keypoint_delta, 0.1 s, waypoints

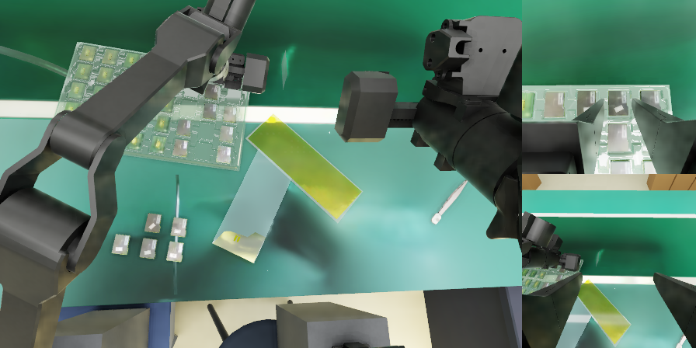R 198 318 201, -5 65 76, 100 1 5, 85. L -17 568 360, 4 89 46, 99 1 -11, 32. Camera 590, 12 95 27, 99 -12 0

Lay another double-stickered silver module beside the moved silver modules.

R500499500500500500500500500 L500506500486499500515500497
